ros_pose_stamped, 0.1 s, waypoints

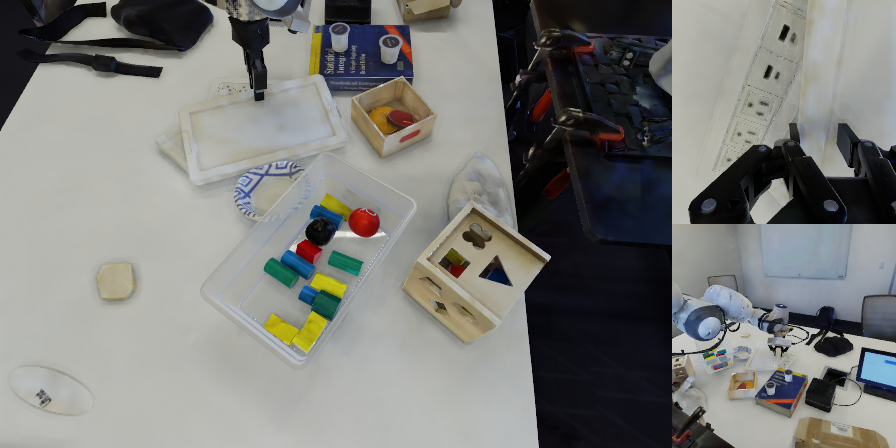R 781 -80 54, 8 14 -99, -39 92 10, 39. Camera 557 542 647, 4 -45 -89, -100 -7 -1
pose: {position: {x: 0.7810, y: -0.0805, z: 0.0536}, orientation: {x: -0.195, y: 0.978, z: 0.060, w: 0.053}}
gripper: {position: 0.0393}

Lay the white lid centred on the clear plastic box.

pose: {position: {x: 0.7857, y: -0.0832, z: 0.0509}, orientation: {x: -0.184, y: 0.980, z: 0.056, w: 0.059}}
gripper: {position: 0.0005}
